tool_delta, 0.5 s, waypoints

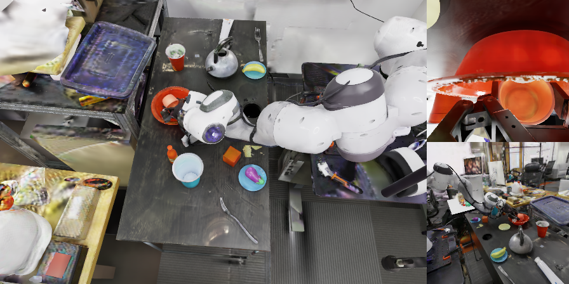R -172 896 611, -49 56 67, -81 0 -59, 59. Camera 943, -1 90 45, 100 1 0

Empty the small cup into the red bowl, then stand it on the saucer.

R495496492500506500460
